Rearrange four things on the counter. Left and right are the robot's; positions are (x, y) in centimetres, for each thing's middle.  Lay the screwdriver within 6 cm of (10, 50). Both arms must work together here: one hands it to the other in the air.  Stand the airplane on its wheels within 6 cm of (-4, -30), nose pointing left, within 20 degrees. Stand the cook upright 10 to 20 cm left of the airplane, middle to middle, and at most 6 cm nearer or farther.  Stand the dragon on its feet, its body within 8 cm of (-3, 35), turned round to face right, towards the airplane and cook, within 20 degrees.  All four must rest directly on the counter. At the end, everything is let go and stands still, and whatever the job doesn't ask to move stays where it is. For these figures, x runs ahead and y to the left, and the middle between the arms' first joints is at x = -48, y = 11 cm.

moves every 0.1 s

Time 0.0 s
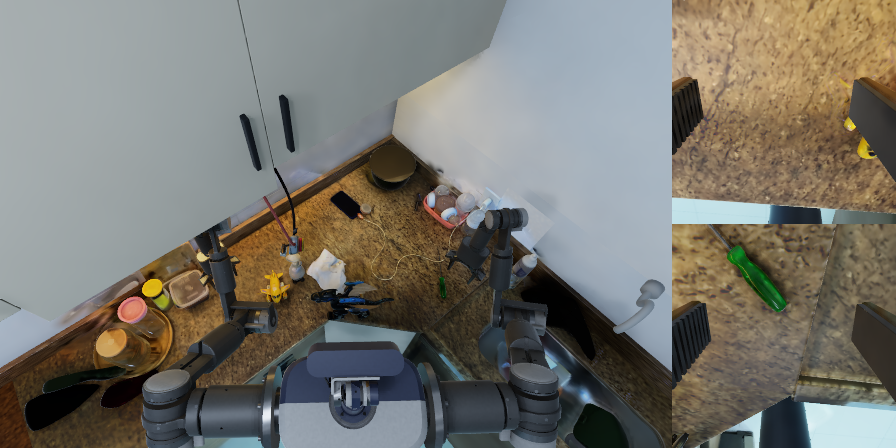C558 R610812387499600494573496431074e629786343 L404811381500600491575505566075e426786340

R500503502499498500476
R497503503498494501476
R496507507496489502482
R496511510495485502500
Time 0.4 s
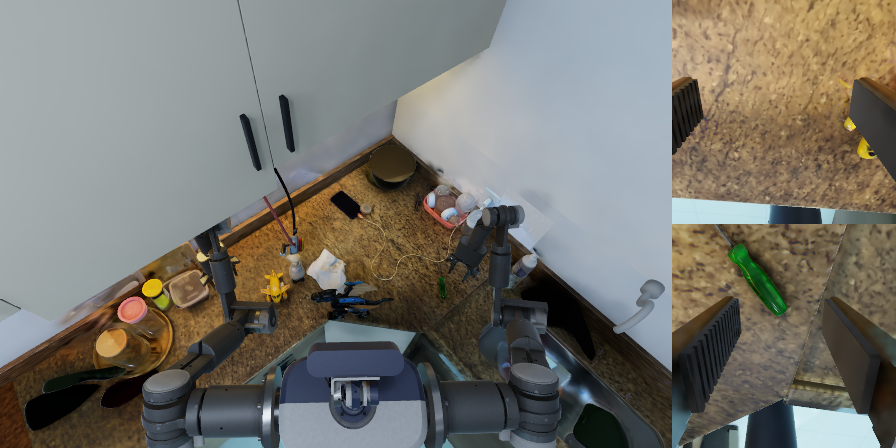C558 R610815390499599489580494440047e630784344 L404811381500600491575505566075e426786340

R494512512492480503500e509482510
R492513513490476504500e507477515
R493514517490475505500
R491515519491475507500
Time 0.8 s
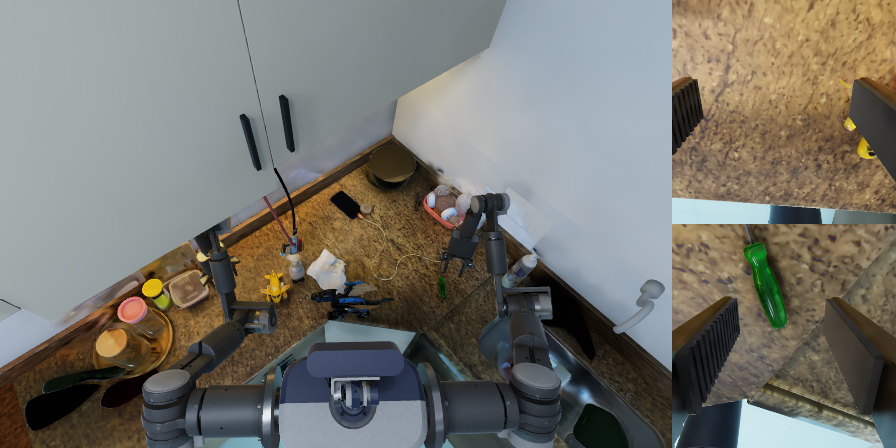C558 R608823396499597475596494472048e631777349 L404811381500600491575505566075e426786340

R492516520493479506500
R493517521496484505500
R494512513498490504500
R495508505499496502500
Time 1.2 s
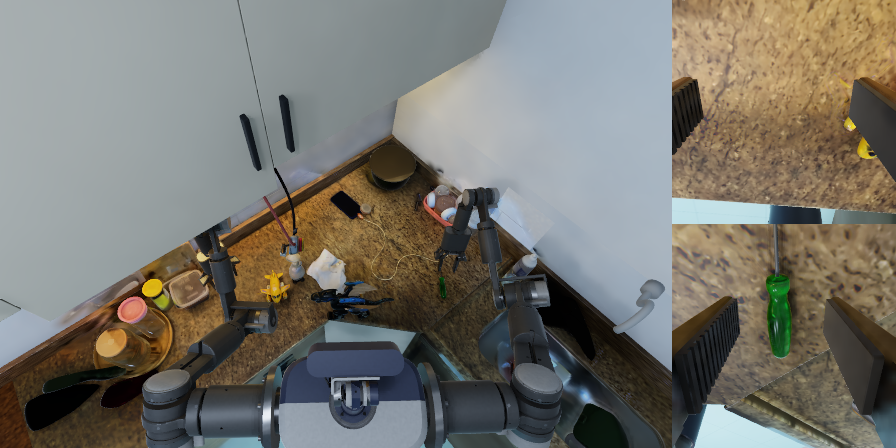C558 R606830402498595470600499492048e628771353 L404811381500600491575505566075e426786340

R496503502
R496499500
R497497500
R497497500
R497497501
R497498501
R498498500
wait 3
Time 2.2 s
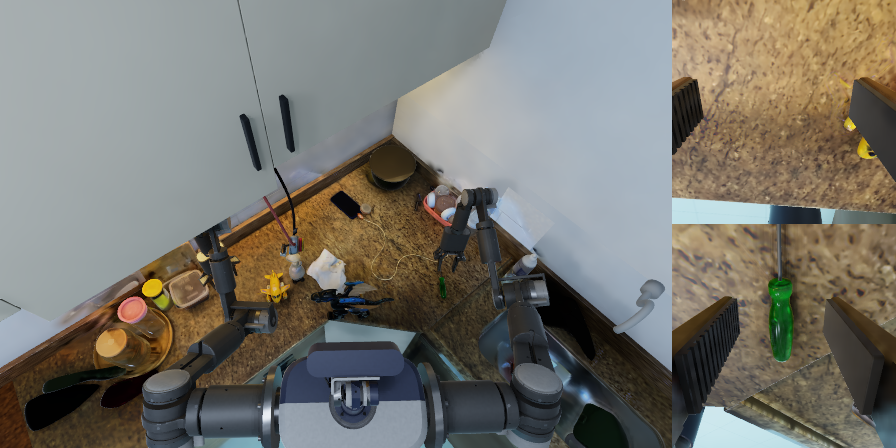C558 R606831402499595470600499493048e627771353 L404811381500600491575505566075e426786340

R499505498
R499509497
R499519493
R499528490500499500500
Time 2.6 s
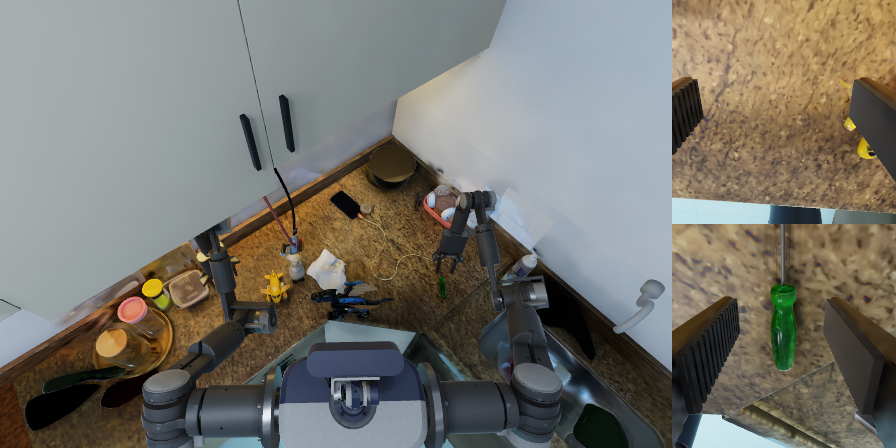C558 R605835401499596471600500494048e628774352 L404811381500600491575505566075e426786340

R499526490
R500521491
R500515494
R500511495
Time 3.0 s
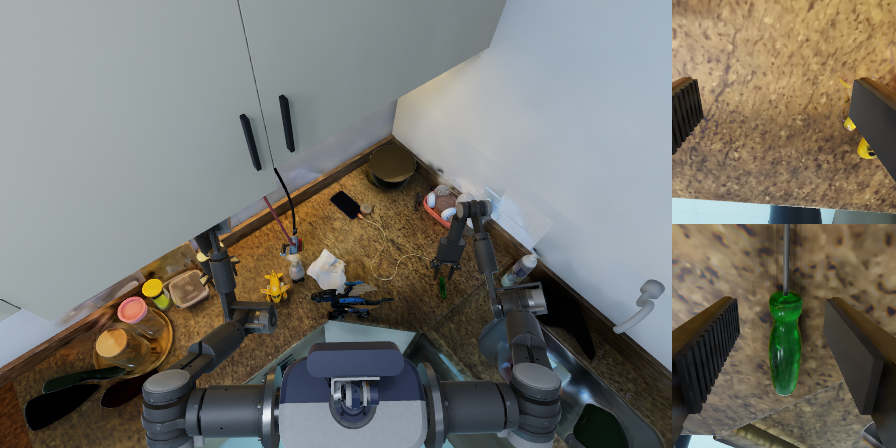C558 R604843398499595470600500494048e628778348 L404811381500600491575505566075e426786340

R500505498
R501502499
hold
hold
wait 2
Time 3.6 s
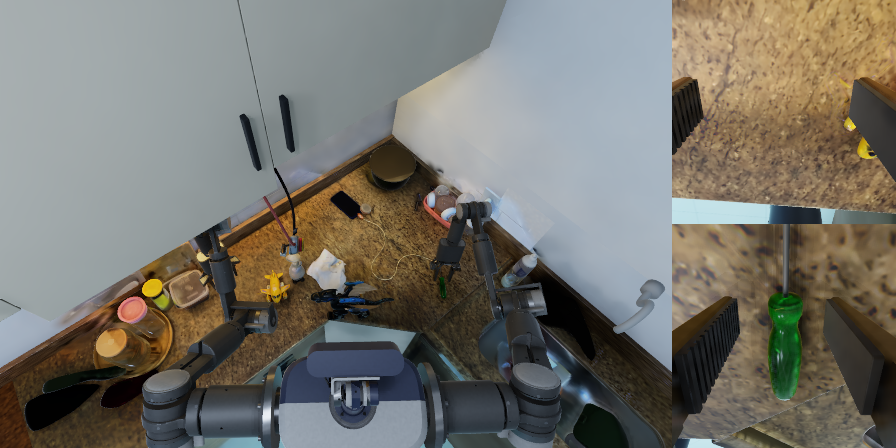C558 R604844398499595470600499494048e628779348 L404811381500600491575505566075e426786340

R500500500500500500460
R500500500500500500460
R500500500500500500462
R500500500500500500481
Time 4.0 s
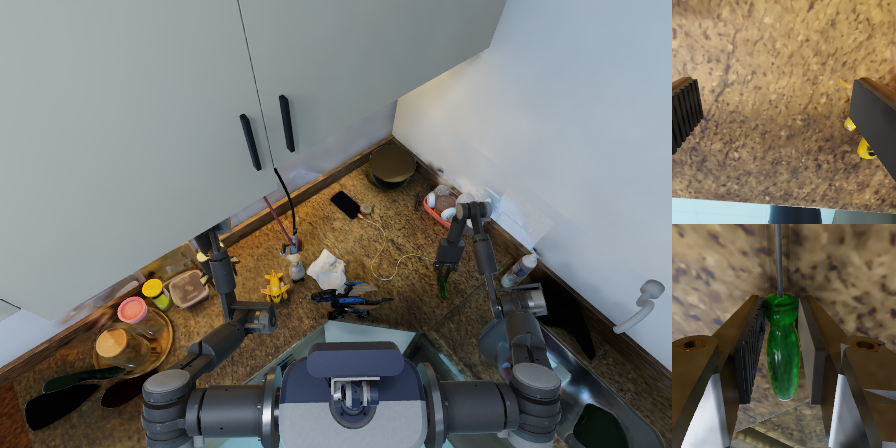C558 R604844398499595470600499494019e628779348 L404811381500600491575505566075e426786340

R500500500500500500481
R500500500500500500481
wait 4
R499498495 L500500500500500500480
R499496489 L500500500500500500480
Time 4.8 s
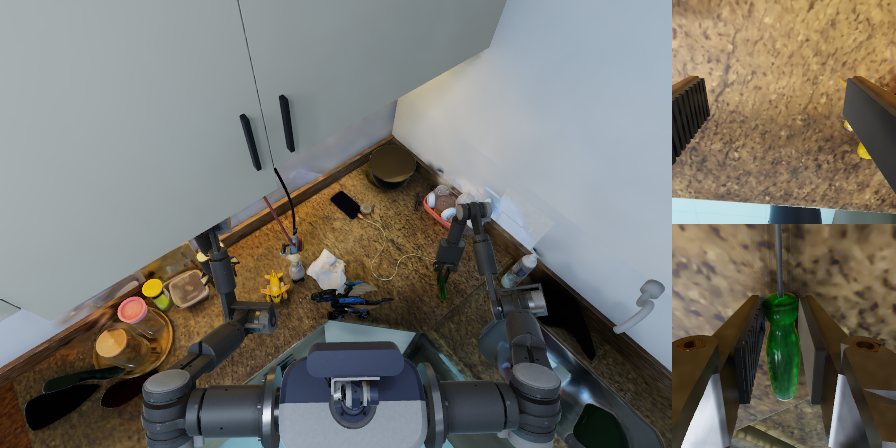C558 R604843397499595470600499494019e629780347 L404811381500600491575505566061e426786340

R499498483 L500500500500500500485
R499499478
R499500476
R499501476
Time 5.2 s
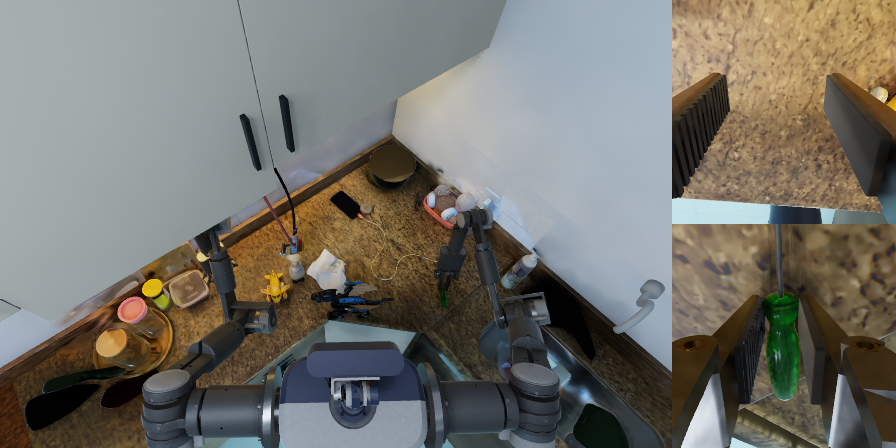C558 R604843388499596470600499495019e632785342 L404811381500600491575505566052e426786340

R499498476
R499495477
R498480480500502501490
R497466482500504502490
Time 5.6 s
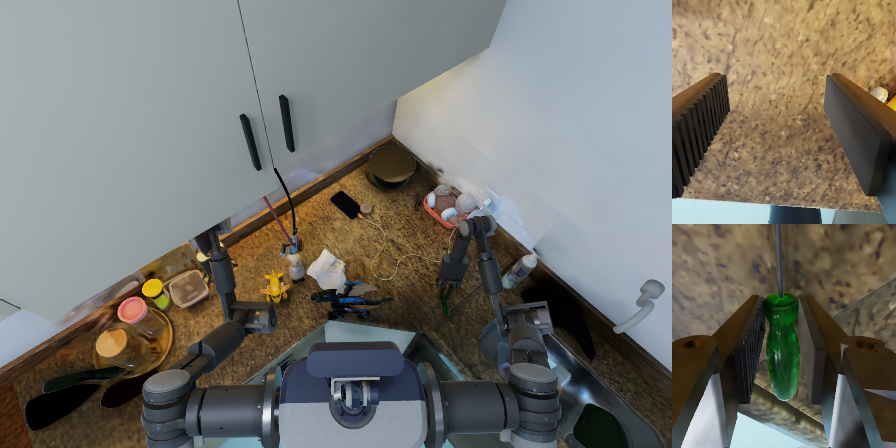C558 R603837377497595469600500492019e633789337 L404811381500600491575505566052e426786340

R483457492503512504490
R469454500505520505490 Le494502500
R454460507507519505490 Le494502500
R446467512507515505490
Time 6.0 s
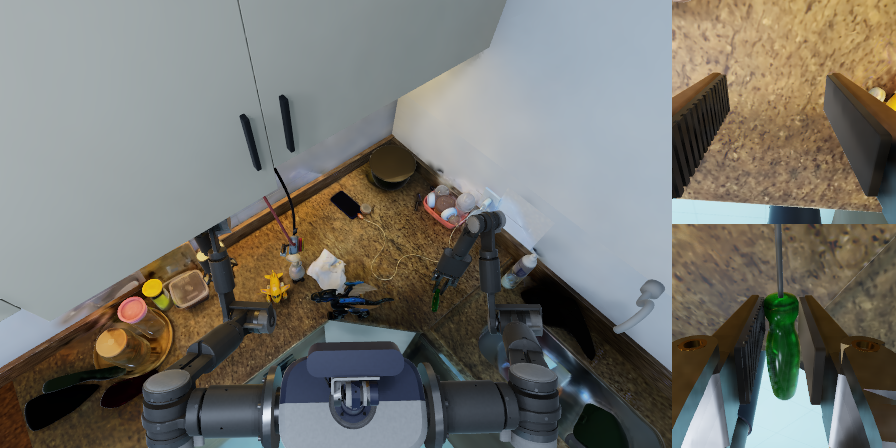C558 R589820378485596478594507467019e625789340 L404811381500600492575505566052e425786341

R441471513507513505490e464496514
R441471514507512504490e466493514
R442474514507511503490 L503502503500503499500
R439475514507511504490 L505503506500505498500
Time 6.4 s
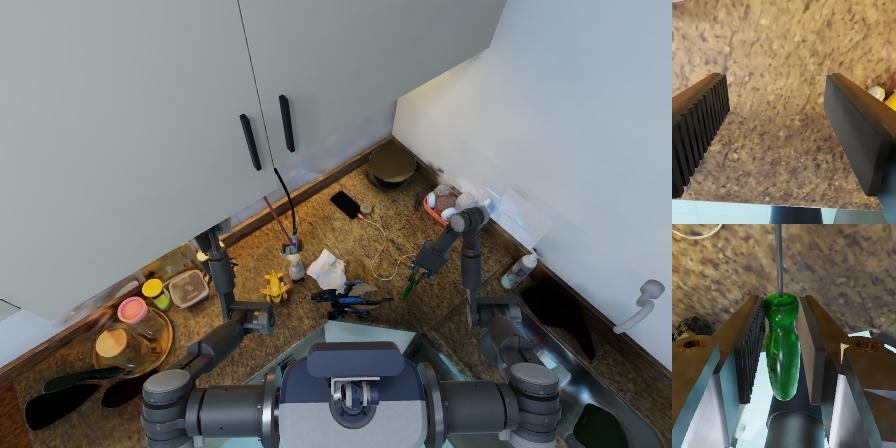C558 R566809383477597491585516449019e610787344 L405811382501600492577504564052e425786341

R438477512506510505490 L510505511501511497500
R438478512506510504490e461490506 L515507515501516495500
R437480511506510504490e463490504 L519507516502522493500
R437482510506509504490 L522506517502526491500e488499503
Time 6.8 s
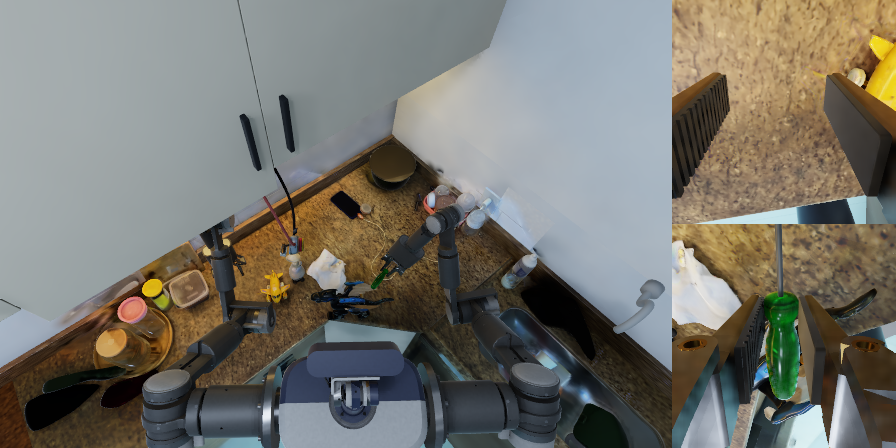C558 R541801388471596504574525437019e593784346 L412814388508599493592495540052e424786341

R436486508506510505490 L521502514502527490500e484499504
R435488507506510505490 L517499510503527490500
R434492505505509505490e471494495 L518496506504527489500
R433495503505509505490e476493496 L518493504504527489500
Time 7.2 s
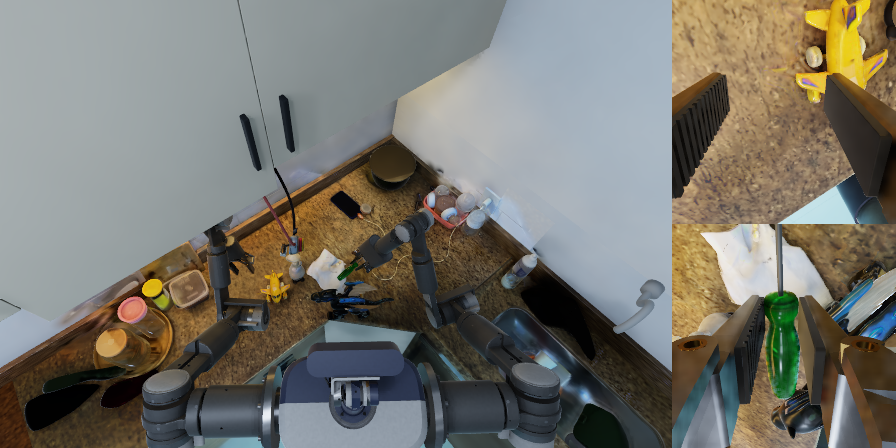C558 R514797392466592517560535428019e579782343 L421814392521597492598479498052e419785342

R437502501505509504490 L517491501504526488500
R436505498505509504490 L516490499505526488500e482497504
R437510495504509505490e478499489 L516488498506526488500e480499502
R438515492504508505490e484499491 L514488496507526488500
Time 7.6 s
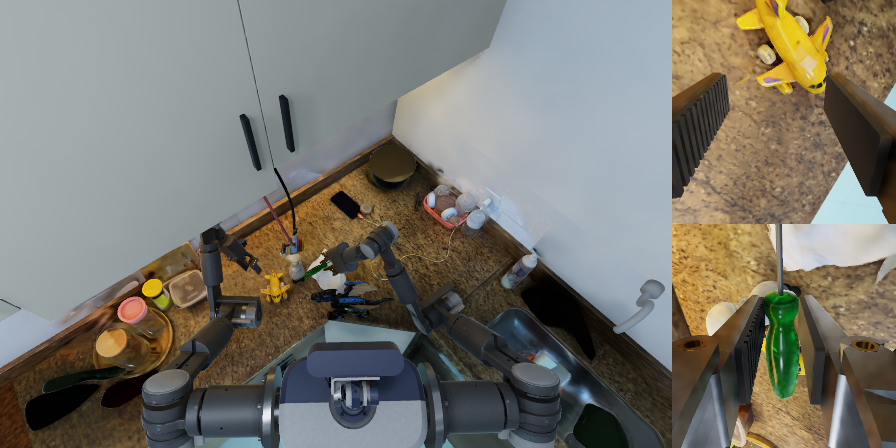C558 R488800392463588529545545423019e569781338 L429809392535593489583464458052e414783344

R452517494504506502490 L516487494507525488500
R459515493502505502490 L517486493508525488500
R464515492501505502490e492497497 L519486492509525488500
R467514492502504502490e497495502 L520486490508525489500e487499501
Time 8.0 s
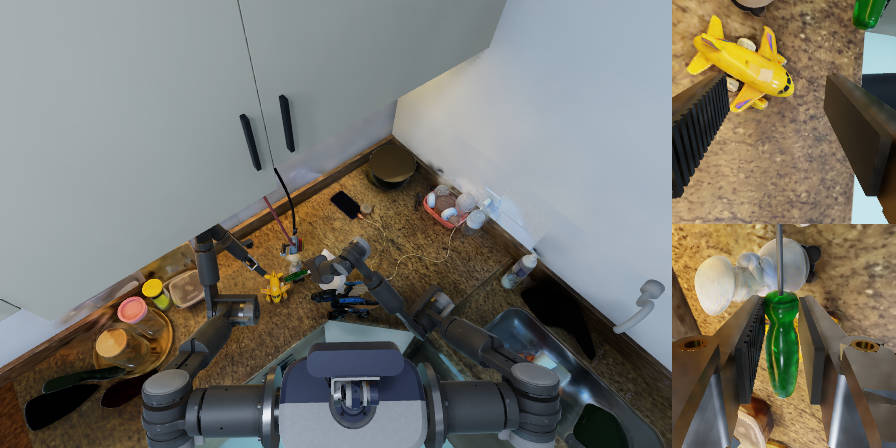C558 R471807389463586535536549420019e564781335 L437804389546587485553459426052e412783344

R473514495503503501490 L519489490507521491500e486500500
R473514494502503502490 L513493491506517494500
R478512494e502490510 L511498493504511496500
R487510497501501500490e504489512 L509502495502506497500
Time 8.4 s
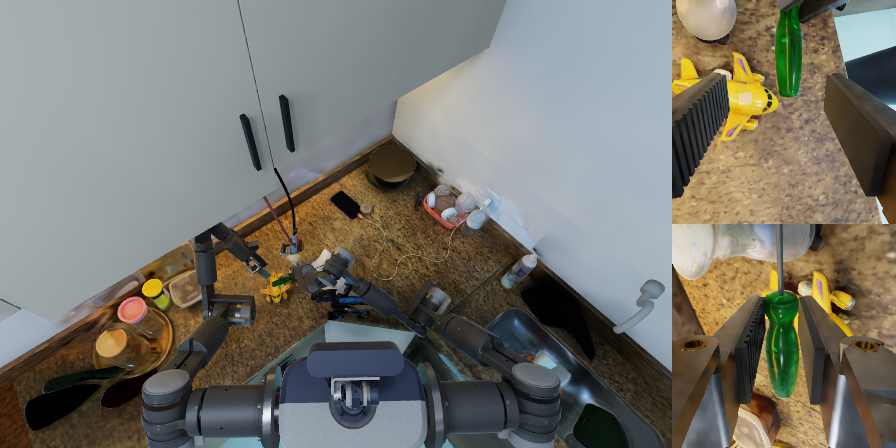C558 R461812387461584538532551420019e563779336 L442801387550585482532462413052e409782344

R495503501 L505502496501503499500e491503497
L501501498e490502499
L498501499
hold
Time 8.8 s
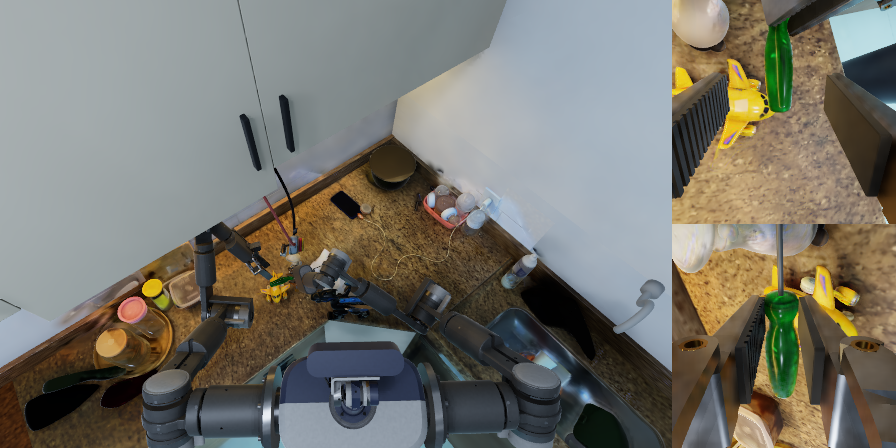C558 R460812387462584539531552420019e563778337 L444801386550584481530463412052e408784343

hold
L501505497
L502509496
L506518494
L510525492e495517485
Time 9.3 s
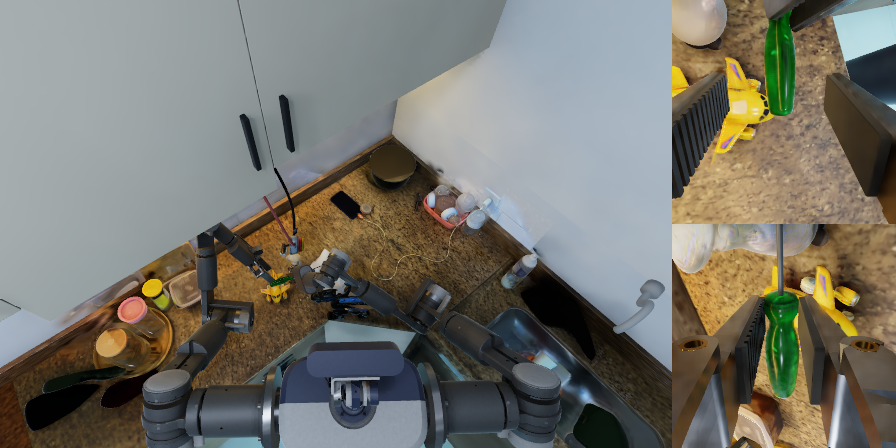C558 R460812387462584539531552420019e563778337 L446806385550584482530463412052e408787341

L510524492e495516486
L507520493
L507513495
L506509496
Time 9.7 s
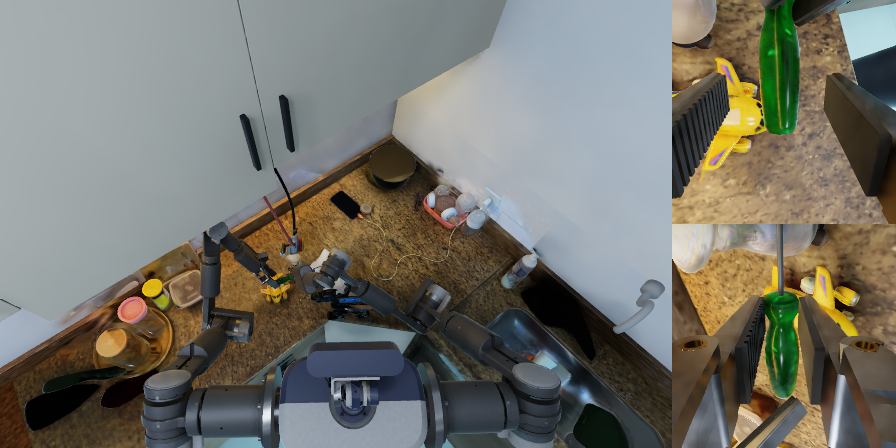C558 R460812387462584539531552420019e563778337 L449813383550585481530463412052e407791337

L503505498
L501502499
hold
hold
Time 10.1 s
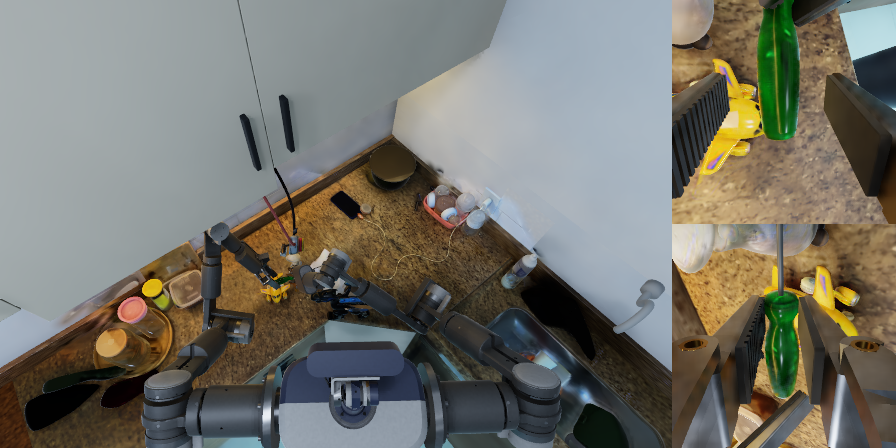C558 R460812387462584539531552420019e563778337 L449814382550585481530463412052e407792336

L500500499500500500460
L500500500500500500460
L500500500500500500460
L500500499500500500478
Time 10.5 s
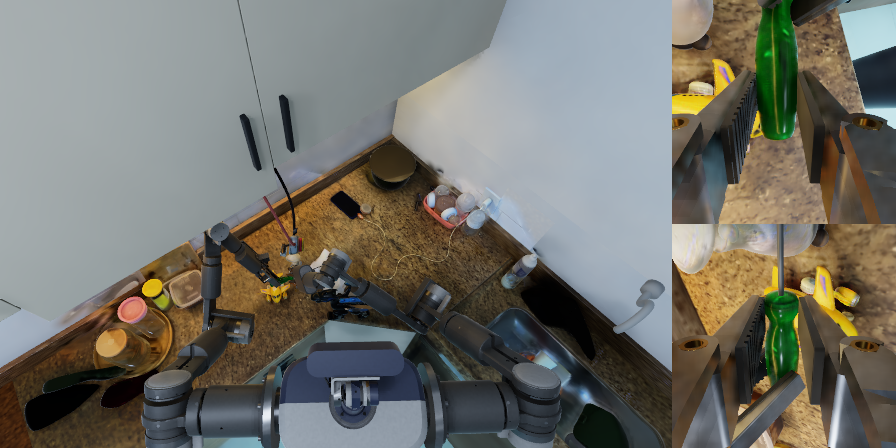C558 R460812387462584539531552420019e563778337 L449814382550585481530463412022e407792336

L500500500500500500480
L500500500500500500480
L500500500500500500480
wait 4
R500500500500500500537
R500500500500500500537
R500500500500500500532
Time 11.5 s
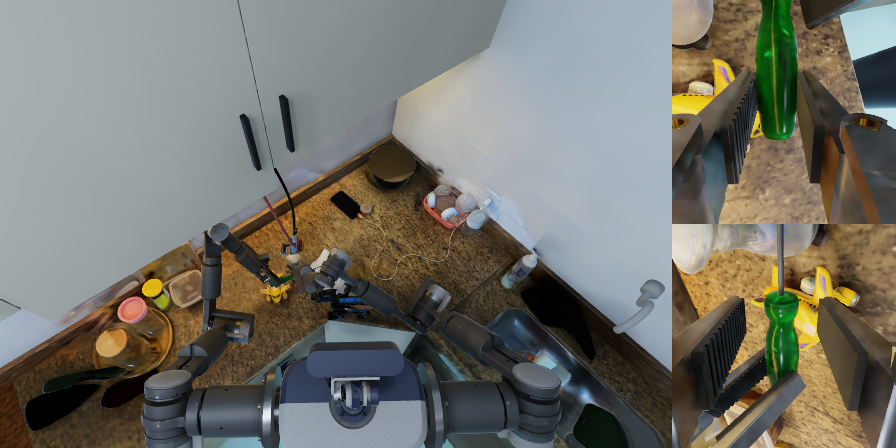C558 R460812387462584539531552420046e563778337 L449814382550585481530463412022e407792336

R500500500500500500514
hold
hold
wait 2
R502494497
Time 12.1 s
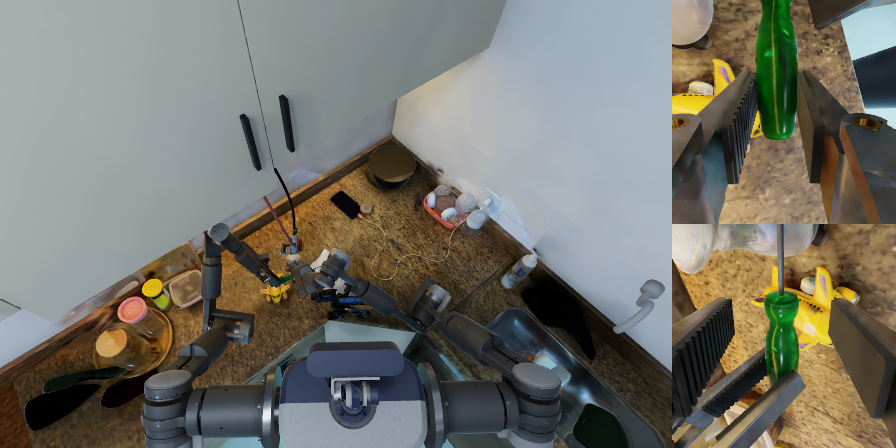C558 R461812387462584539531552420053e564778338 L449814382550585481530463412022e407792336

R505489495
R509478490
R513469486e509484518
R510473489e510482520 L496498499
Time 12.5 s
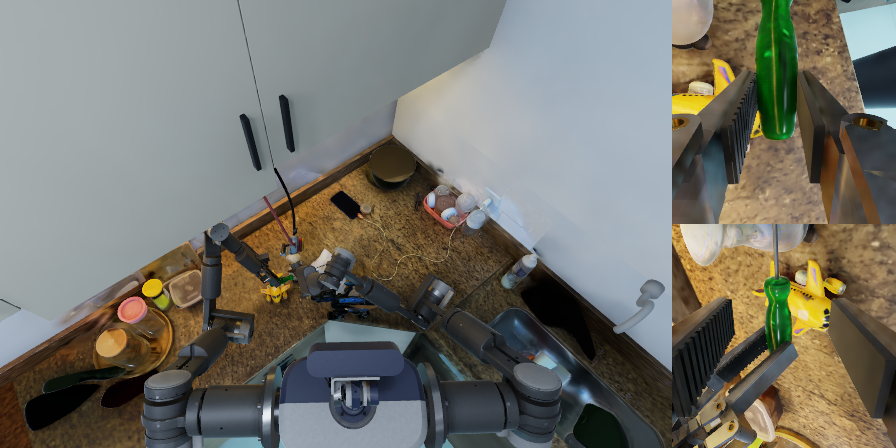C558 R464802382461584539531551420053e565775341 L449814382550585481530463412022e407792336

R509481497 L491496498
R504491499 L480499493500499499490
R501497500 L470502487501498499490
Re507489511 L459508482501497499490
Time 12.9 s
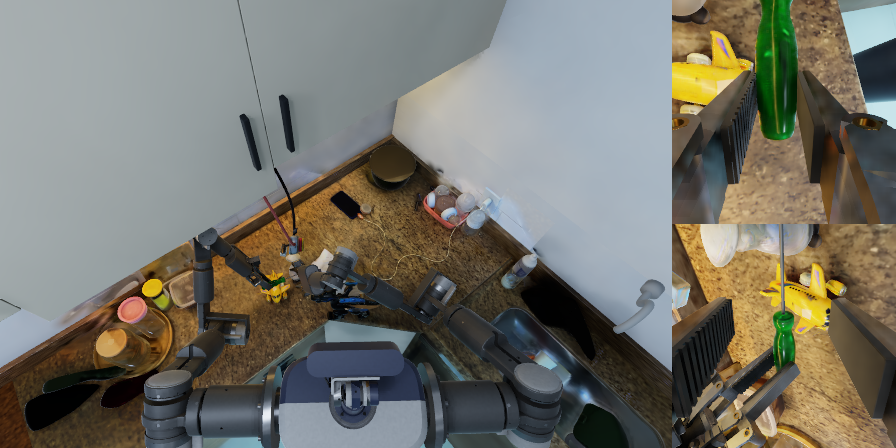C558 R466799381462583539531552420053e567772344 L440814378551584483531463412022e402794333

Re509486513 L451513480502496499490
R502499504 L445518486502495501490
L442520492502495502490
L445520510504493505490
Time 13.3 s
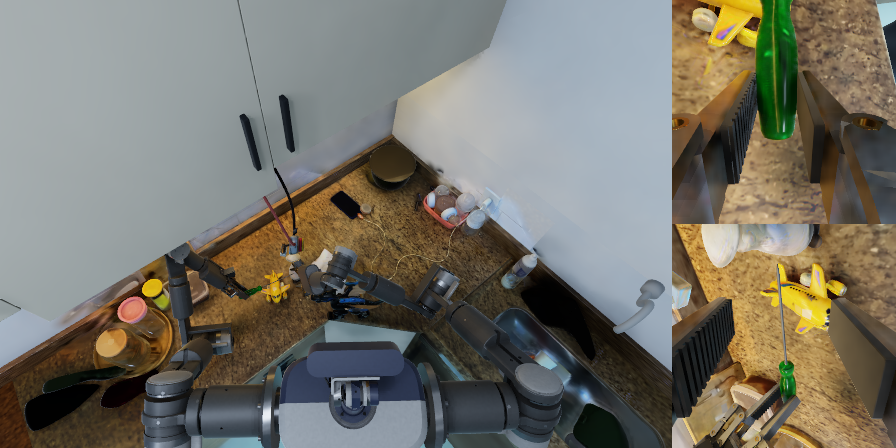C558 R466799381462583540531552421053e569769347 L419820374551585490536467413022e390798323

Re507487511 L449520526505492508490
Re508485512 L458521537507493509490
R502499503 L464521543508493510490
L471523544509494511490
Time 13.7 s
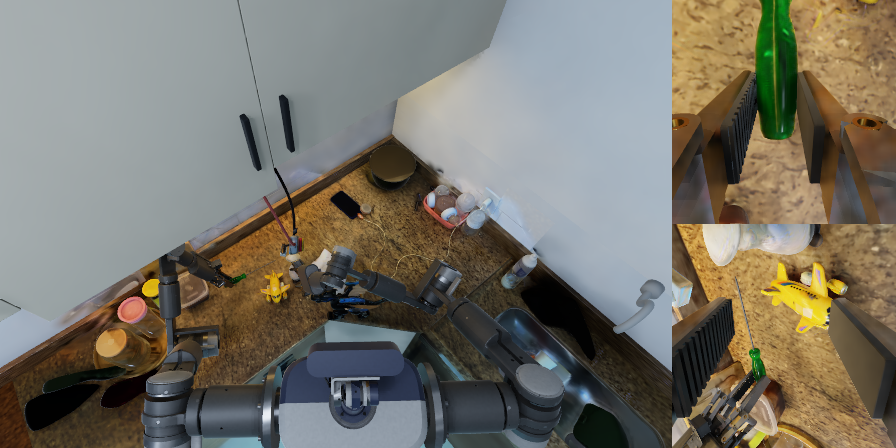C558 R466799381462583540531552421053e570766349 L402829390540592505549483414022e381796321

L475525545510494511490e500501499
Re506487509 L482527534508496508490e505505496
Re507486510 L490526524506497505490
R502500503 L495522513503498503490
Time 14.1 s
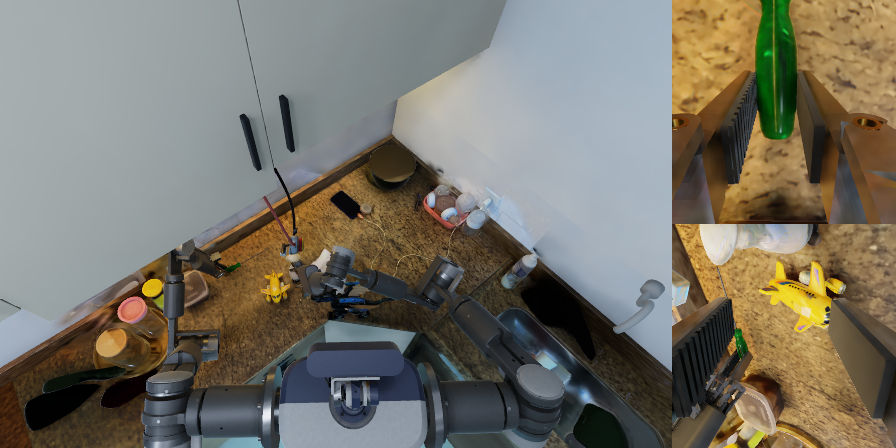C558 R466799381462583540531552421053e571764351 L394839404529594517555499417022e381797320

L498518506501499502490
L499513502
Re504489507 L500511500
Re504490506 L500506500
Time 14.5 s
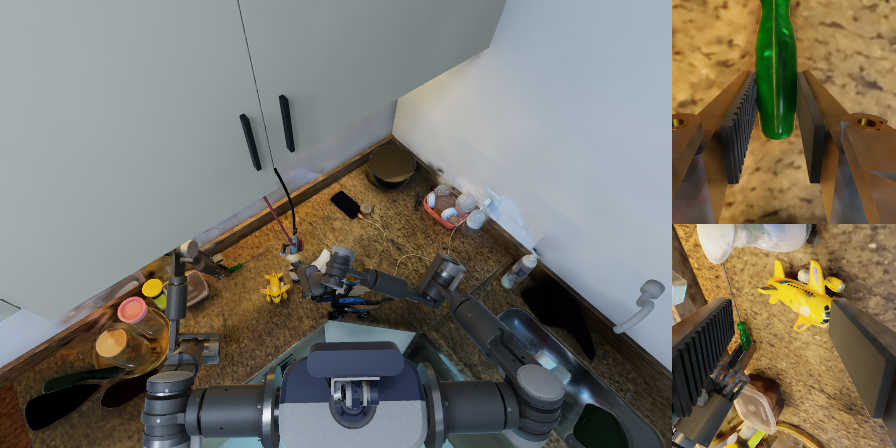C558 R466799381461583539531552420053e572762352 L394844405527594518556500417022e381799318

R501499502 L500502500
hold
hold
hold
R499500498501498499513 L500500499501500500535
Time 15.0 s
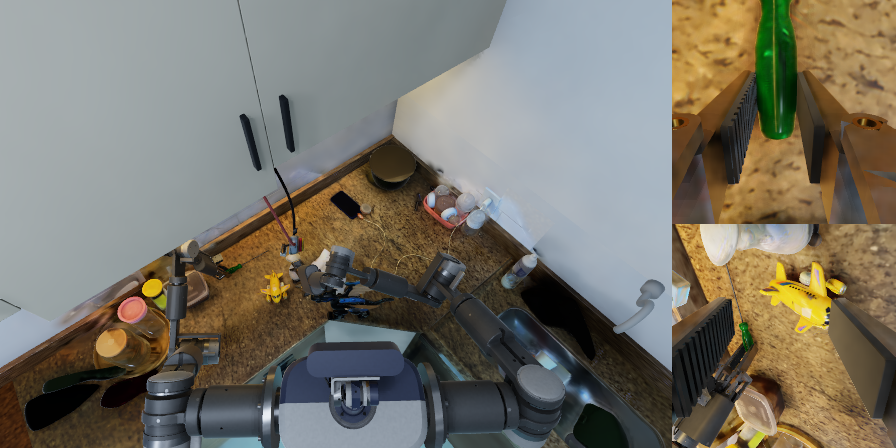C558 R466799381462583540532552421054e572761353 L394844405527595518556500417023e381799318

R498499496503495499513 L500500500501500500535
R493498494507489498510 L500501500500500500531
R490499492510484496500 L500500500500500500513
R484503492514479495500e507490507
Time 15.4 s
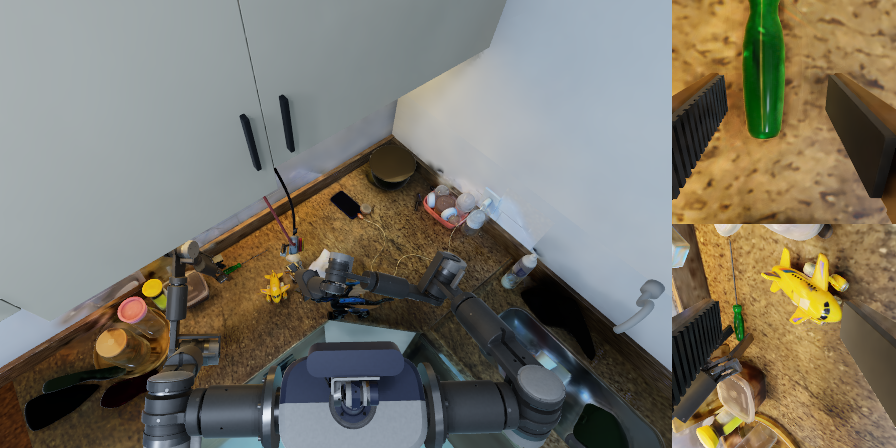C558 R462799378457580542547559435064e573760354 L394845405527594518556500417054e381799318

R479507494517475495500e507491506
R476513498517475494500 L500494500
R474517500517477494500 L499489500
R472521502518478494500 L499475500e505494511
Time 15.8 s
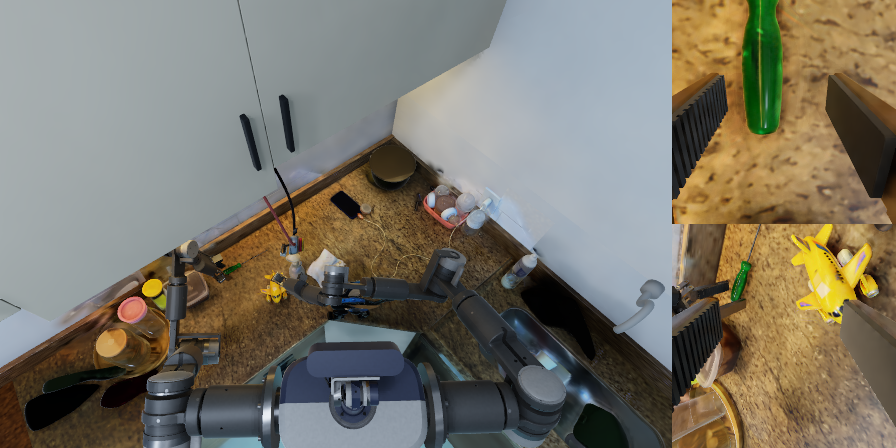C558 R451804377447572544569567474064e575758355 L393842404527595518555500417054e381798319

R470523502519478494500 L498463500e505490517
R472525502520478493500 L500450502
R474527501521478492500e491508493 L498442501
R481526499523480490500e490510491 L497446503
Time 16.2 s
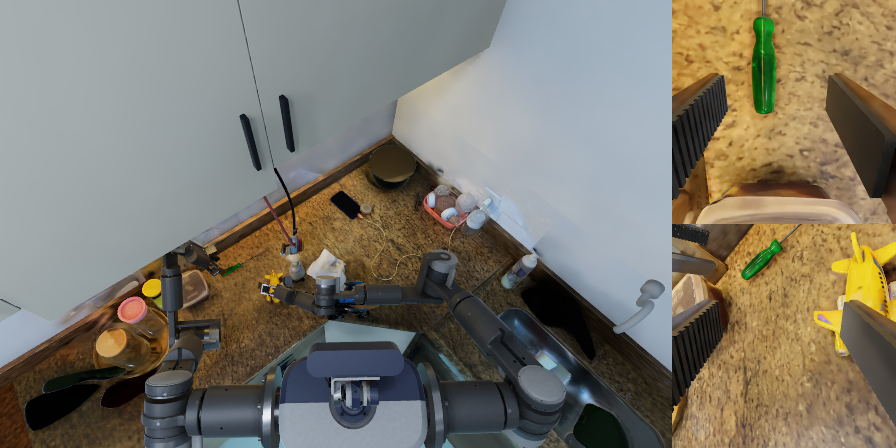C558 R440813379439563548577560520064e572759354 L393822403527595517556499417054e382792327

R487526496523483489500 L498454504
R497521492523485486500 L499468502e506486518
R507518488524486484500 L499480502e508491513
R517513484524488483500e501524488 L501491502
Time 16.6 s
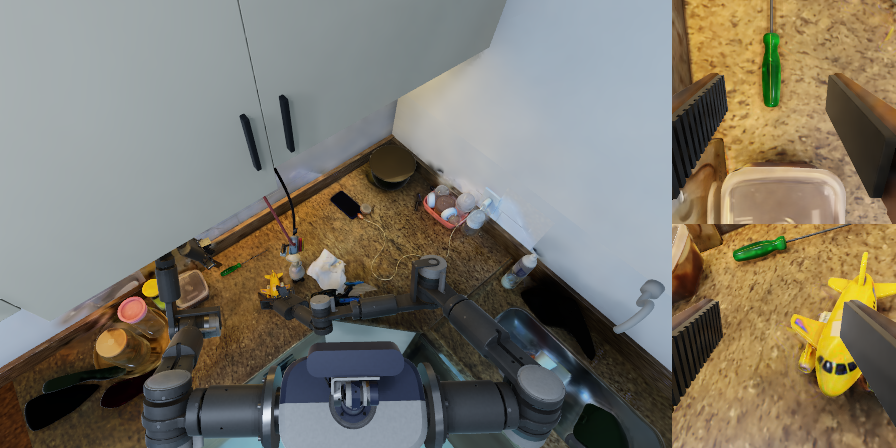C558 R440821377440557557579528555064e570762351 L392811404527595518556500417054e383787333

R525513481523491482500 L501497501
R526512482518494484500
R524510486515495485500
R514508493509497490500e502520488
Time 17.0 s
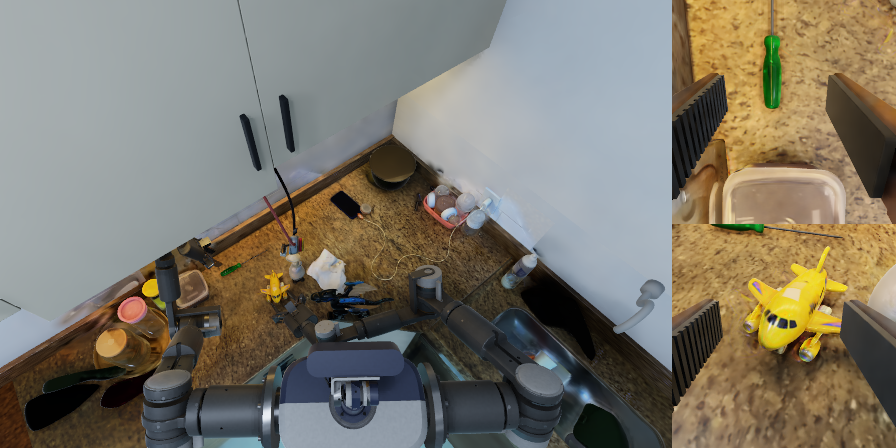C558 R450825372447553567576494565064e570770346 L393810404527594518556500417054e383787334

R505508499504499495500e502518489
R501506499 Le506500503
R501503500 Le506500503
hold
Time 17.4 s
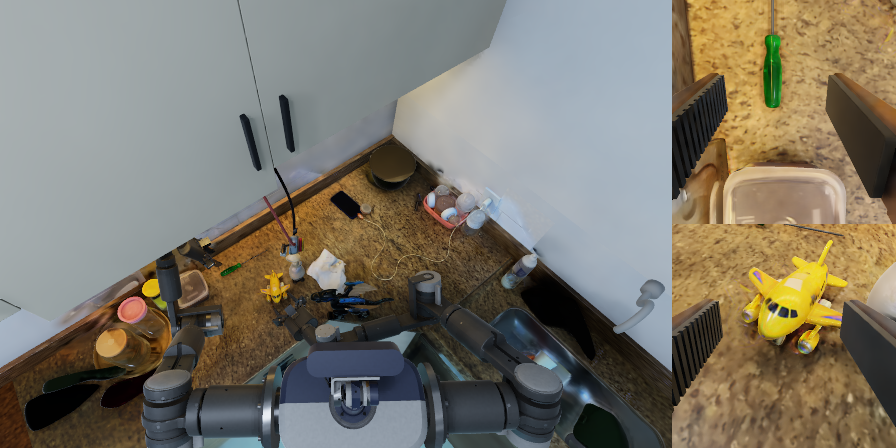C558 R451826371448553567575490565064e571774344 L392810404527595518556500417054e384787334

hold
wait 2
R498504504
R496507508
R491512515500499500500e501513491
